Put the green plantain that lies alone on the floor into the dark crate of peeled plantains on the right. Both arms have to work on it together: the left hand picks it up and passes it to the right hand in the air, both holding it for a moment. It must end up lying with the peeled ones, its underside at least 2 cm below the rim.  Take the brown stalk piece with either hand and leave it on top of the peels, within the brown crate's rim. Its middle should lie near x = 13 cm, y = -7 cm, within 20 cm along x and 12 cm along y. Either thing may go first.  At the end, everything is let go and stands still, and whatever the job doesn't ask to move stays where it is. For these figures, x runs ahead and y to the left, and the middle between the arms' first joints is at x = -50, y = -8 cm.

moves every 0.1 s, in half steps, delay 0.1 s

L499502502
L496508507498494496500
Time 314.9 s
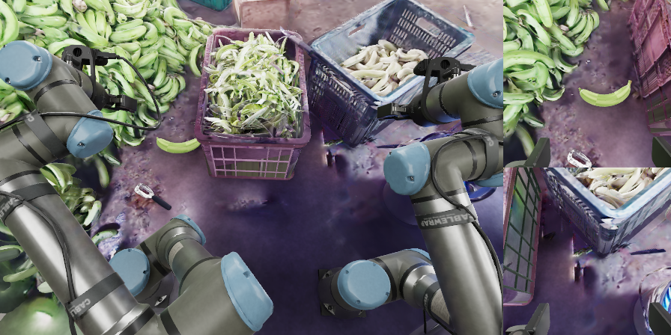C561 R594652370500587549600502495088 L414655378504588548600499493087

L493520517497490492500
L489532528495482488500
L487544533495478485500
L484552539492472482500
L484564545490468478500
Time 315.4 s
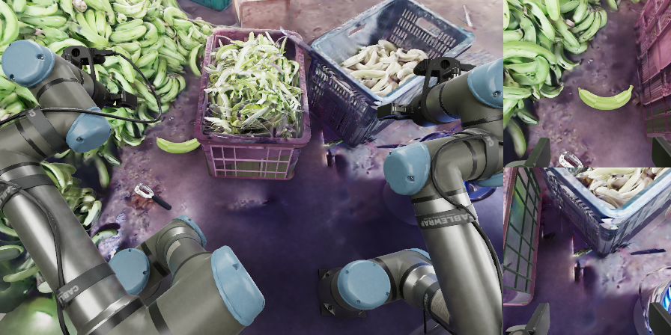C561 R594652370500587549600502495088 L412661383505589546599491505087

L488574550489464477500
L489584552487460475500
L493590553484458475500
L496598553483456474500
L502606549484454475500
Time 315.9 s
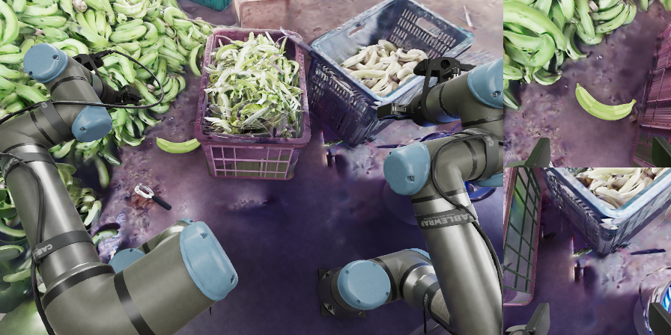C561 R594652370500587549600502495088 L409678394509591539590476535087

L507610546483452477500
L512612540482452478500
L518614537479452479500
L519614530480452480500
L523610525480454483500
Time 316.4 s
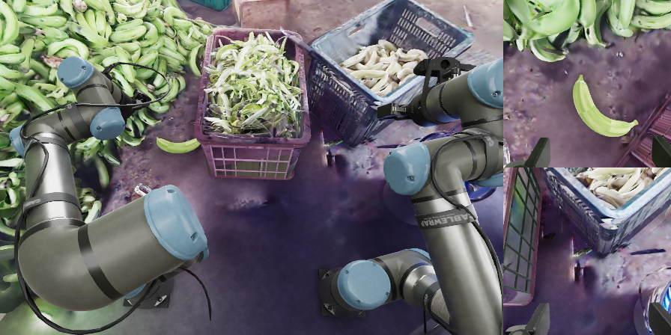C561 R594652370500587549600502495088 L410700403512594531568469566087

L524606518482456484500
L528600514482460487500
L527592508484462488500
L526582504485468490500
L523570501488472492500
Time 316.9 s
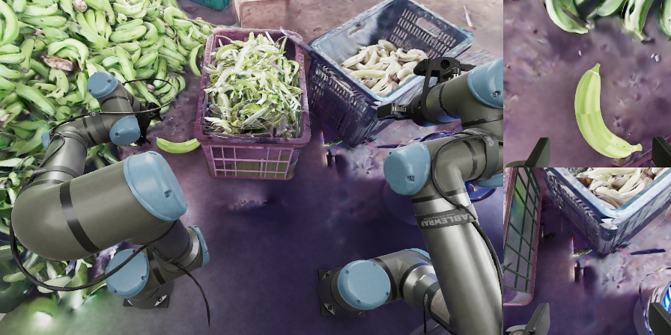C561 R594652370500587549600502495088 L416725408515596522536474590087

L520558499490478494500
L515542498491482498500
L508526499494488498500
L504512498
L503504500
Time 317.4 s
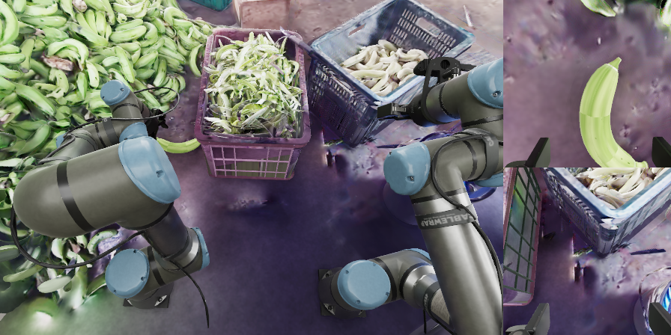C561 R594652370500587549600502495088 L420736408515597518521479596087

hold
hold
hold
L503510503500500500476
L506522502500498500476
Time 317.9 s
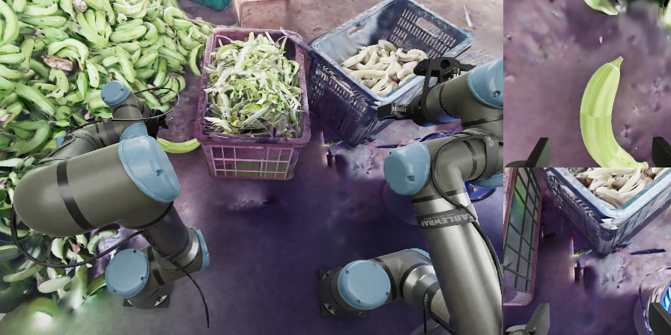C561 R594652370500587549600502495088 L420736408516597517520480596087

L509532502500498500477
L508532499500496500491
L507532501
L507532501
L507532504
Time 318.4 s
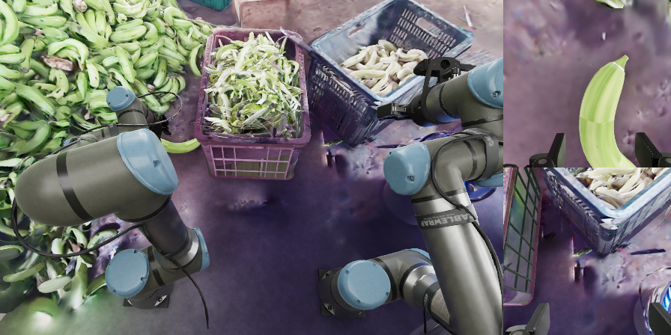C561 R594652370500587549600502495088 L421742408515597518519479596063

L507532504
L505532504
L505532504
L505532504
L506530502
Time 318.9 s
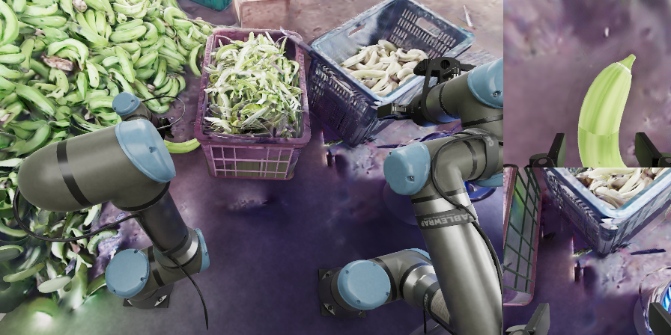C561 R594652370500587549600502495088 L423749410515597518519479596063

L504522501
L504516501
L502516501
L502512501500498500460
L500506500500498500460
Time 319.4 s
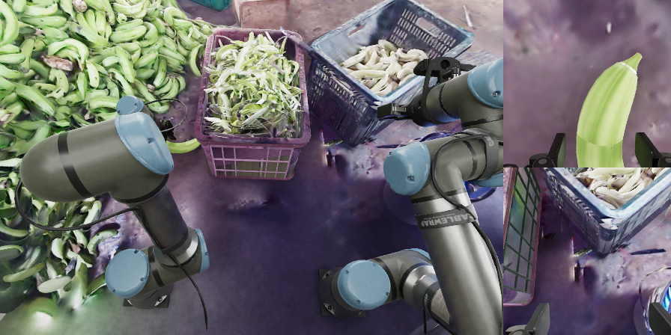C561 R594652370500587549600502495088 L423753410515597518519479596063

L501502498500500500460
L501502498500500500460
L500502497499500502460
L500502497497500500460
L500502497497500500460
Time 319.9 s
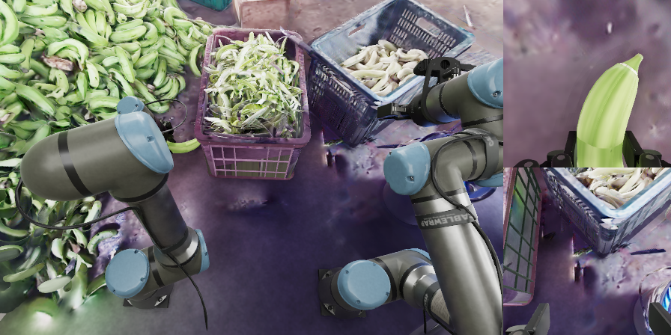C561 R594652370500587549600502495088 L423753411515597519518479596042

hold
hold
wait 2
L501492498
L501482498
L501474498
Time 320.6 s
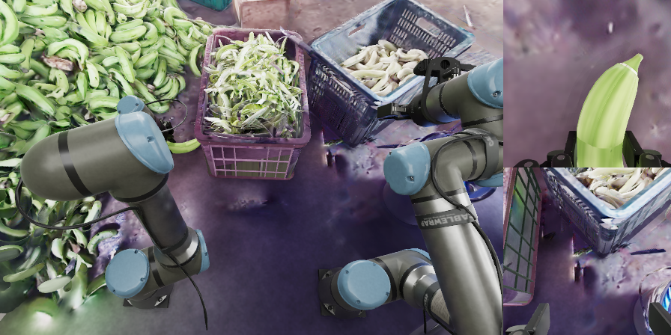C561 R594652370500587549600502495088 L424753410515597517518480596042

L497468503
L497470503
L499468504
L499470504
L499468504
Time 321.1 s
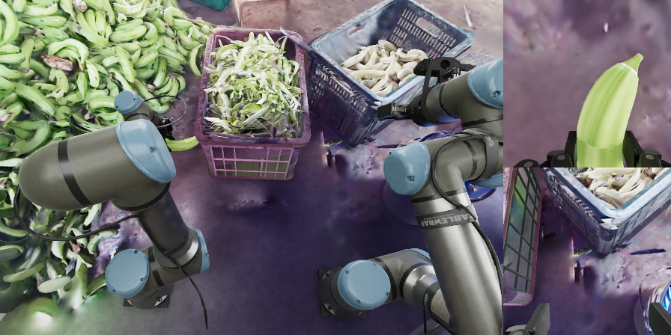C561 R594652370500587549600502495088 L424747410515597517518480596042

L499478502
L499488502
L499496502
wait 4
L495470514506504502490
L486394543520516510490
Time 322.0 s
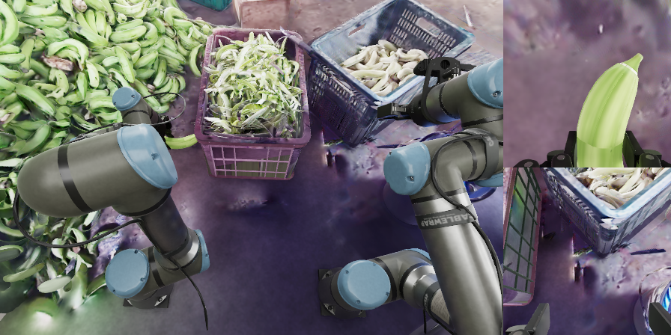C561 R594652370500587549600502495088 L423744410515597518518480596042

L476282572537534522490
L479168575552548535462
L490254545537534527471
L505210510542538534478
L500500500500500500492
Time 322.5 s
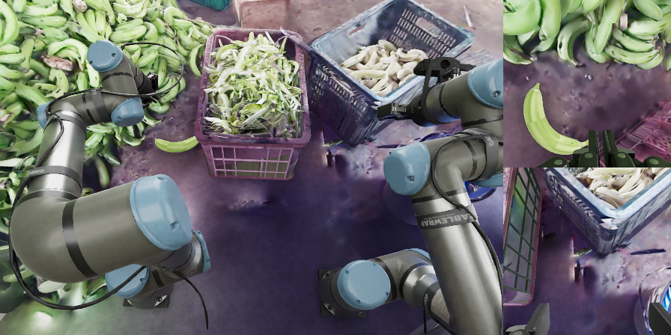C561 R594652370500587549600502495088 L420695422505591541546461580004

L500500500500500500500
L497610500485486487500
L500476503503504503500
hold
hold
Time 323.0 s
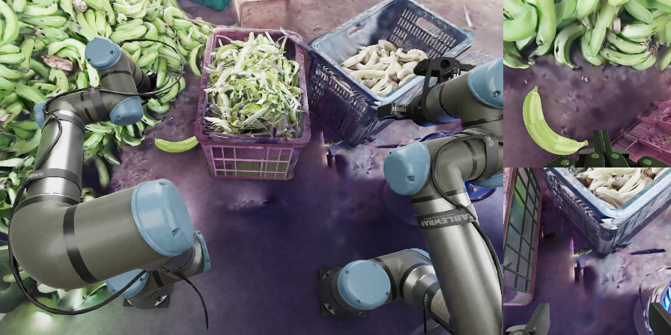C561 R594652370500587549600502495088 L420693422504590543547460579000

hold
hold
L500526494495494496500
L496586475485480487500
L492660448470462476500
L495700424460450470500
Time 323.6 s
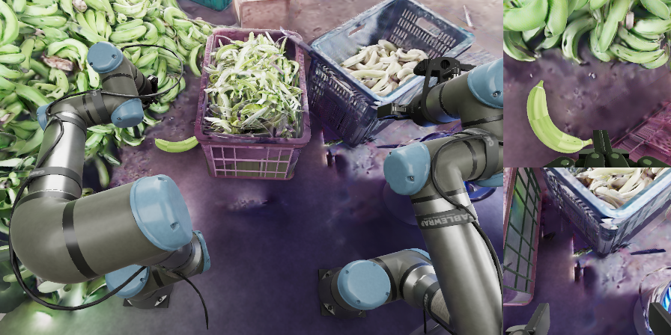C561 R594652370500587549600502495088 L419702420506593537539463584000

L502688416461452471500
L506632433472464481500
L503564466487482491500
L501516493496494499500
hold
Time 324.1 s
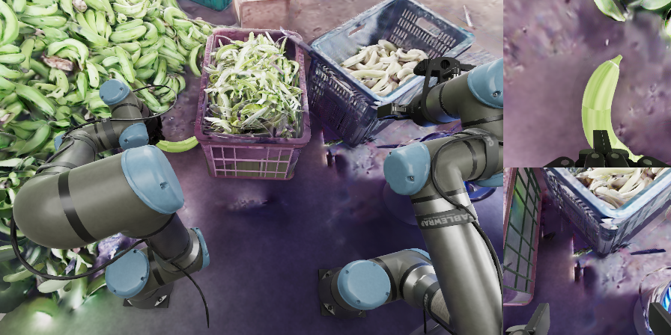C561 R594652370500587549600502495088 L420732406513597519510479597000

hold
hold
hold
L502510501500500500540
L503520503500500500540
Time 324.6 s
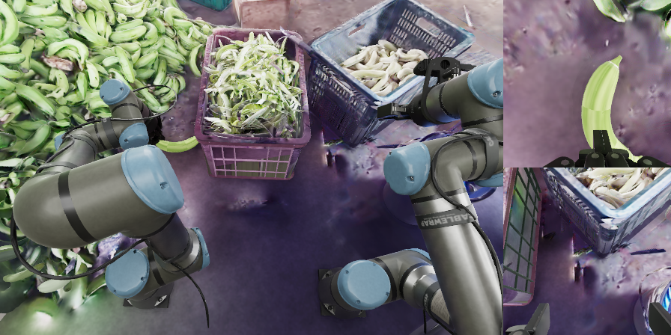C561 R594652370500587549600502495088 L420732407513597519509480597000

L505530504500500500540
L505530504500500500540
L505530504500500500540
L506530505500500500528
L506530505500500500516
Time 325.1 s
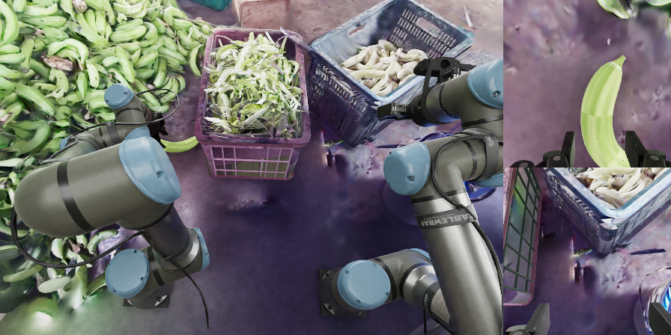C561 R594652370500587549600502495088 L420738408513597519509479597053

L506530505
L505528504
L505530504
L505530504
L505530504
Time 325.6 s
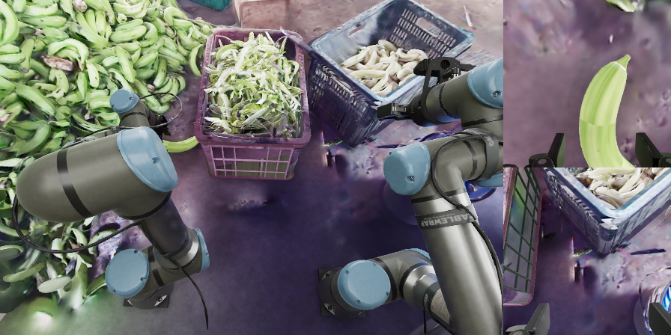C561 R594652370500587549600502495088 L421744409513597520509479597064

L505530504
L505530504
L505530504
L505528504
L503520503
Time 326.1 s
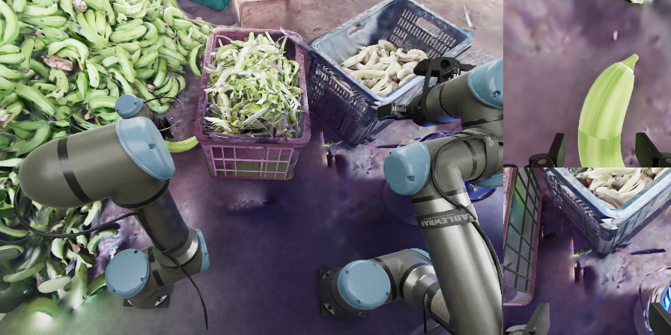C561 R594652370500587549600502495088 L422751410513597520509479597064

L502516501
L502514501
L503510500500500500460
L503506500500500500460
L501500498500500500460
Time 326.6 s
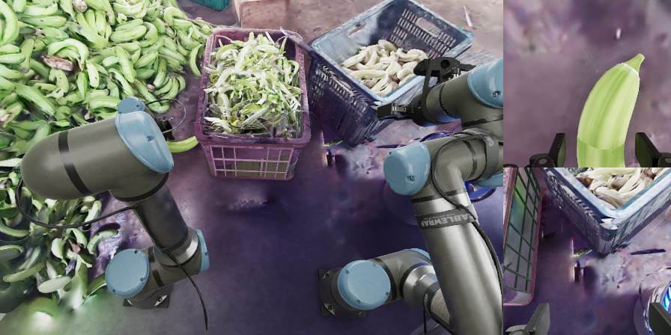C561 R594652370500587549600502495088 L423754411513597519509479597056

L500500500500500500460
L500502497498500499460
L500502497498500499460
L500502497498500499460
hold
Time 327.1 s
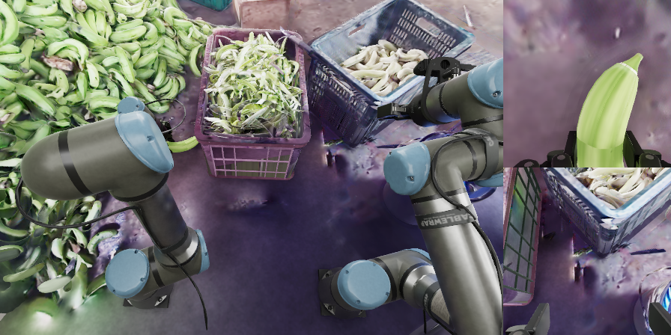C561 R594652370500587549600502495088 L423754411513597520509479597042

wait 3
L500492497
L500482497
L501474498
L499470502
L499470502
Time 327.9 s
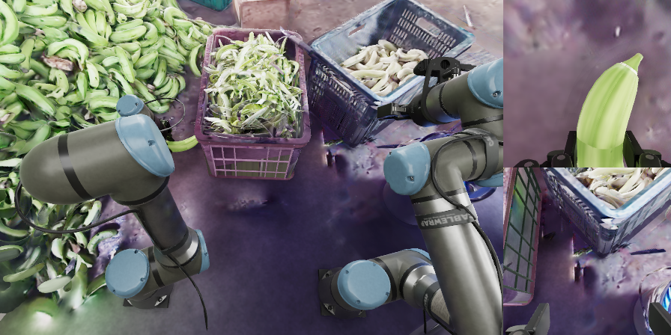C561 R594652370500587549600502495088 L423751410514597519509480598042

L499470502
L500470503
L500470503
L500478503
L499488502
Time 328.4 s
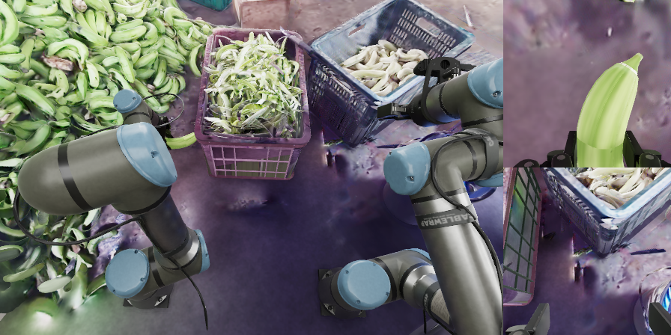C561 R594652370500587549600502495088 L423745410514597519509480598042

hold
hold
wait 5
L499484504503502500490
L494438516512508495490
L491370529525514490490
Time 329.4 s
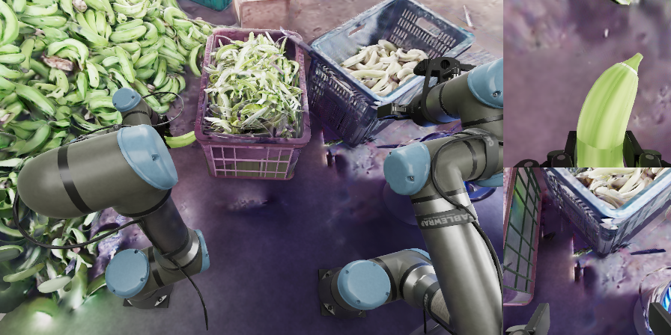C561 R594652370500587549600502495088 L423744410514597519509479597042

L487298533537522485490
L490242523547528486490
L497202503556532491490
L513184477562534496490
L515294476543522500490
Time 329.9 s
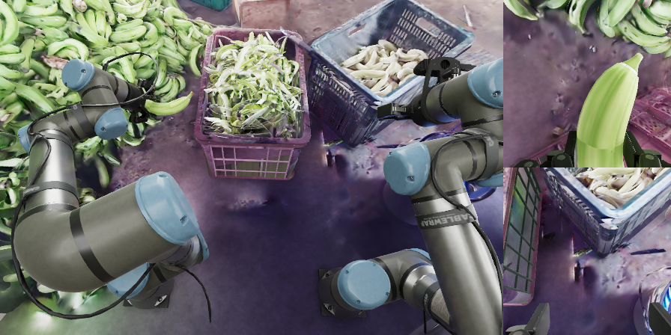C561 R594652370500587549600502495088 L421692415529584546524447581042

L527304460543520503490
L542306446544520504490
L559252424556524509490
L559314432545518510490
L544384453527510508490
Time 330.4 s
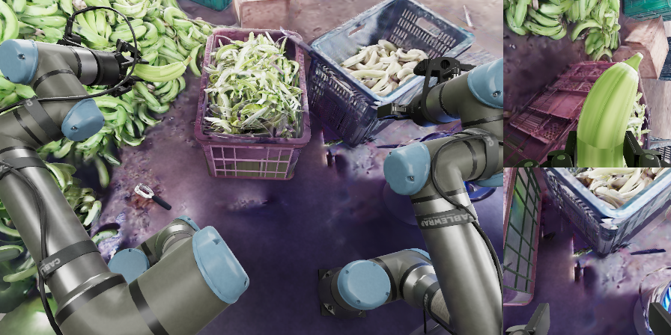C561 R594652370500587549600502495088 L430643403536564568539423551042

L521450479513506503490
L505486494
hold
hold
hold
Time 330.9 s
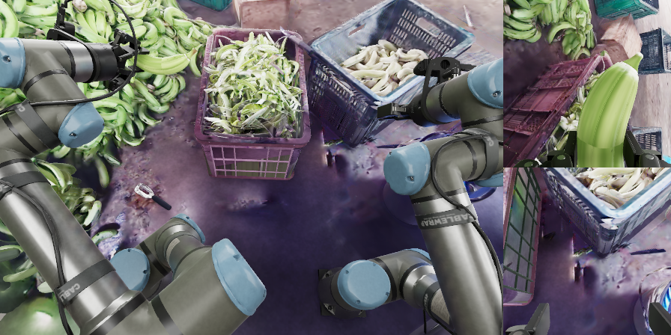C561 R594652370500587549600502495088 L434632399537558572543420542042

hold
R493496508500496497500
R472486529502482491500
R437470559503464481500
R396454587504444471500
R354442606506430463500
R312438611509416457500
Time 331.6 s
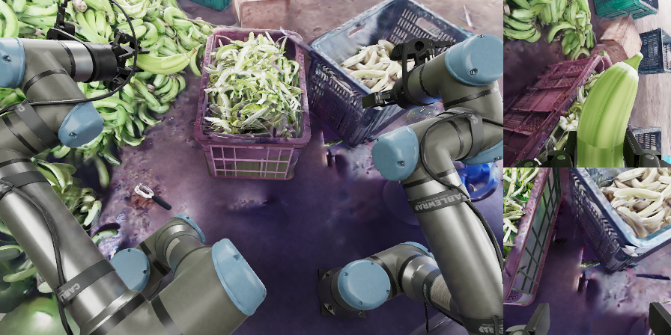C561 R581646381499586551598490520088 L434632399537558572543420542042

R267436607513408452500
R230436592515402449500
R198440565519400448500
R299464531513436467500
R294470507515436468500
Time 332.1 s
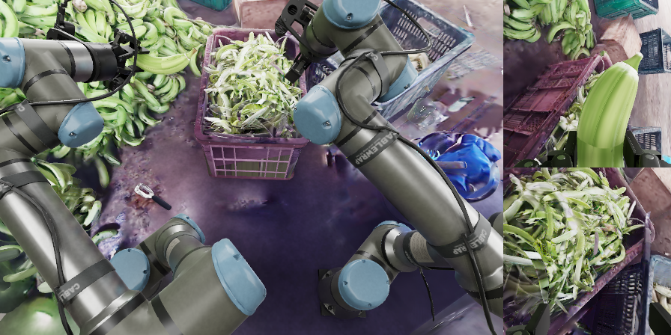C561 R526632401492582557551455573088 L434632399537558572543420542042

R271470488518434468500
R291474486515440471500
R308480467515448474500
R311482451518448473500
R261480426522434466500
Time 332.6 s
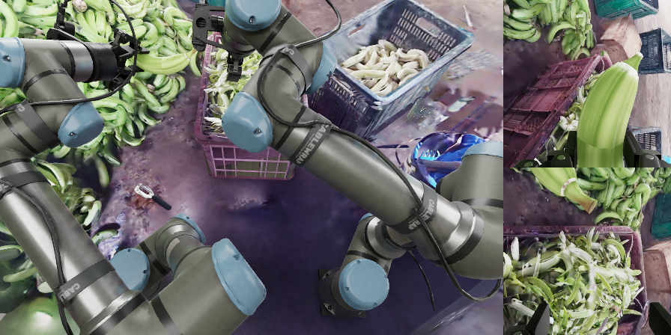C561 R483626398483578561505439579088 L434632399537558572543420542042

R323488432517450475500
R389492453510470485500
R452498479505488494500
R486500495
hold
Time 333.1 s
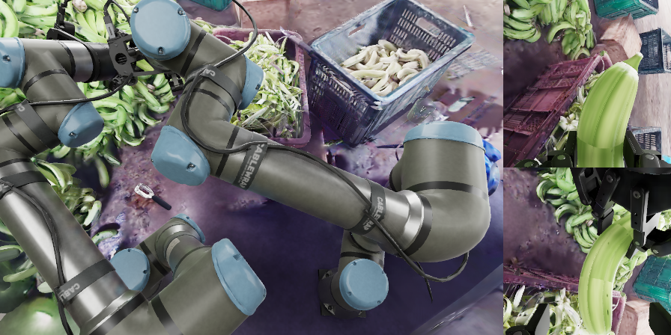C561 R452624387476575562474433570088 L434632399537558572543420542042

hold
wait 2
R498508506500500500478
R495518512500500500478
R494524519500500500479
R494526519500500500494
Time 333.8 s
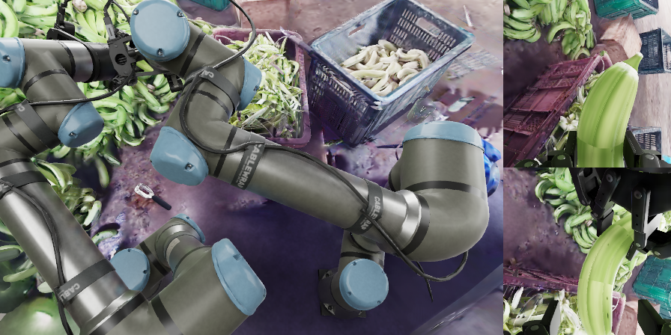C561 R452626388476574563474433570069 L434632399537558572543420542042

R494526519
R494526519
R494526519
R494524519
R495522514
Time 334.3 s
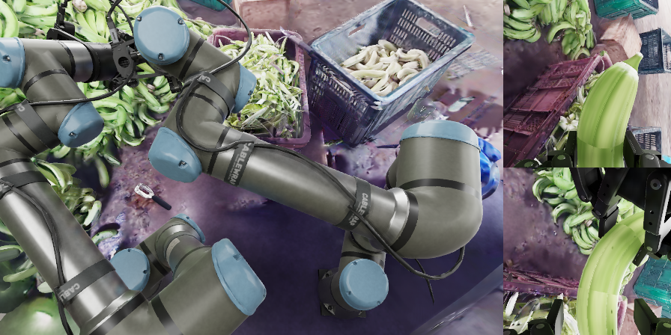C561 R450631392476574563474433569066 L434632399537558572543420542042

R495516512
R498510506498498499460
R499506504498498499460
R502502501500500500460
R500500500500500500460
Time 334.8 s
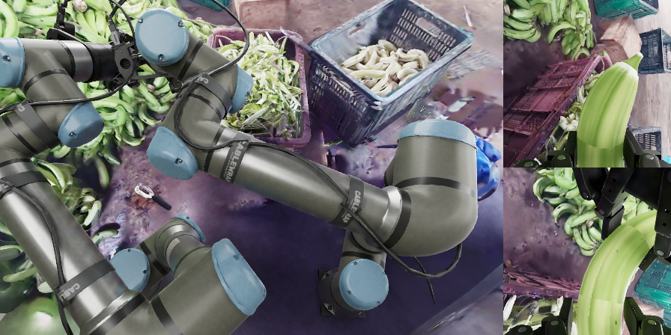C561 R449633394476574562473433570046 L434632399538558572543420542042

R501504498500500500460
R501502498498500499460
R501504498500500500460
hold
hold
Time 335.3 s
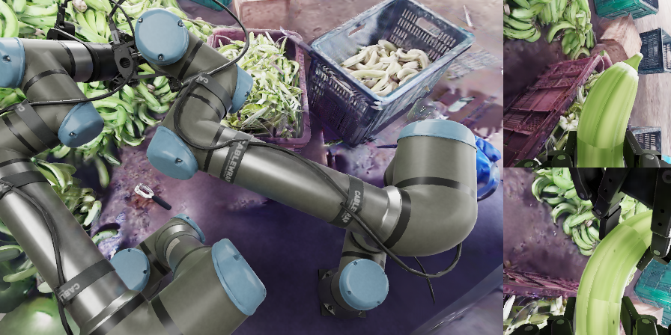C561 R449633395476574563474433569042 L434632399538558572543420542042

hold
hold
hold
R501502498
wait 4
L499500502500498500523
L499500502500498500523
L494494492500500500523
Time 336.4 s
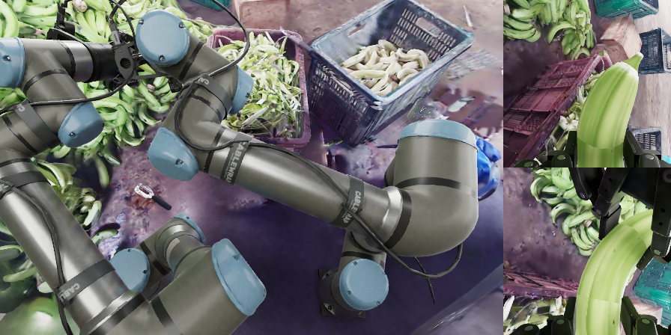C561 R449633395476574563474433569042 L434632399537558572542420542045

L492490482500500500518
L493488483500500500506
L495488485
L493488486
L490488484
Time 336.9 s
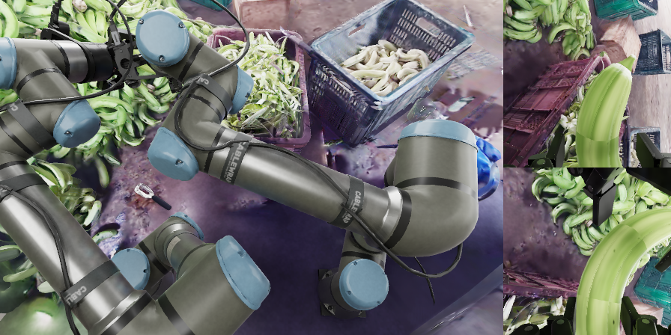C561 R449633394476574563474433569042 L432630396537558572542420543065

R502494494 L492486482
R505486488 L490484478
R506480484 L488480474
R508476485 L488482474
R506478487 L490480475
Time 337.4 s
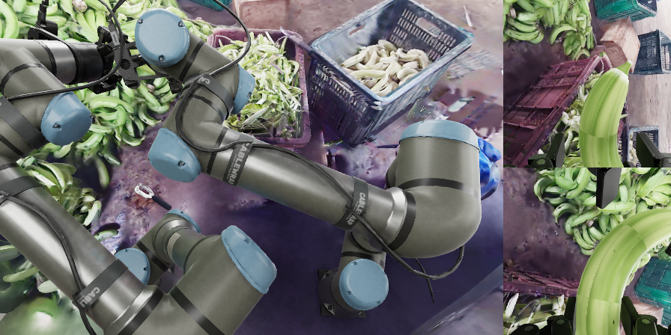C561 R450632392476574562473433570042 L430626392537558572542420543065

R508478485 L489480477
R504484490 L492488485
R501490496 L497496492
R500494500
hold
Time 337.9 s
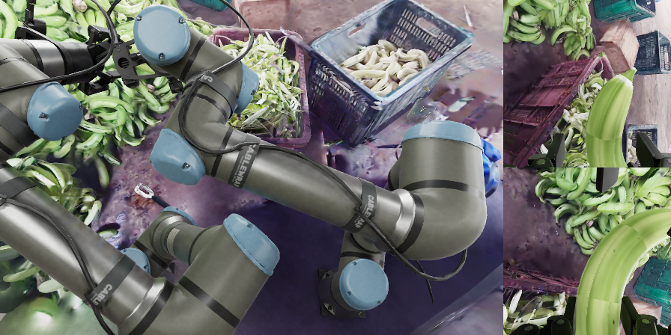C561 R451629390476574562473433569042 L428623388537558572542420543065

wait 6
R505502507499502502490
R517504523497510503490
R536510547493522508490
R557516571489534512490
R580524594488544516490
R602528611487554521490
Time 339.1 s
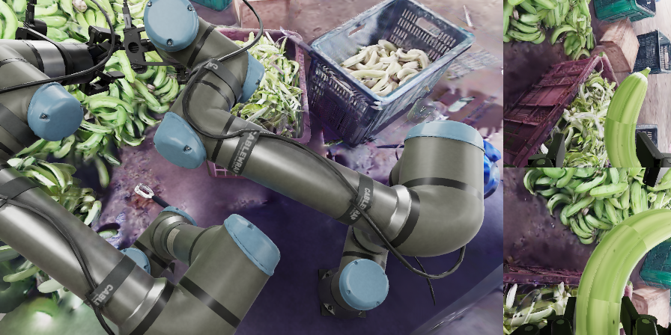C561 R458630399481576563488435575042 L428624388537558572542420543065

R624532625487562523490
R646534631485570526490
R667538634486578528490
R688540631486584531490
R706542626489588533490
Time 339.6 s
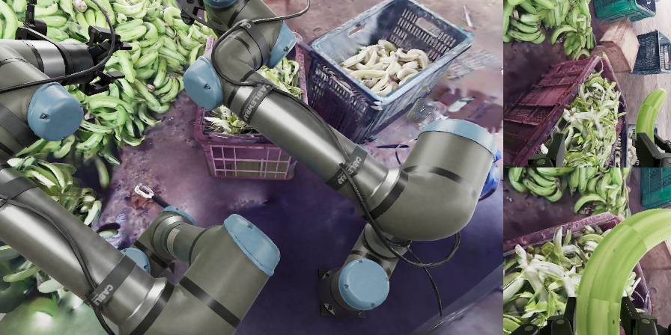C561 R485636424496580561534444575042 L428624388537558572542420543065

R721544615492590533490
R732546603492592533490
R739546588495594533490
R744544571496594531490
R741544553499592528490
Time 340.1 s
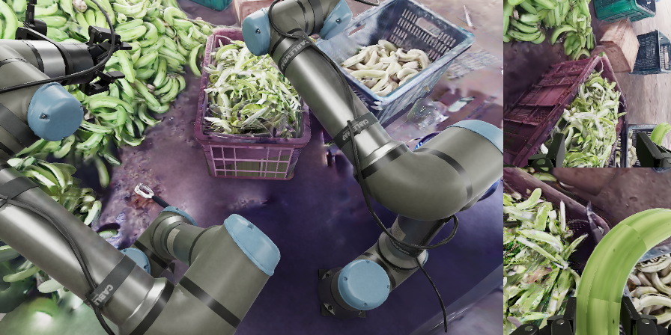C561 R540646451517585550591467526042 L428624388537558572542420543065

R735542536500586527490
R722540520502582525490
R706538505503576524490
R684534497503568521490
R660530491503558518490
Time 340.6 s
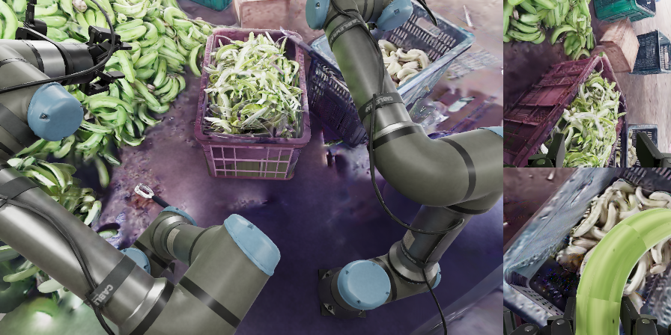C561 R591654457527589536592486464042 L428624388537558572542420543065

R630524489501548514490
R596518488501536508490
R556514491500522506490
R524508497500508503490
R506504500
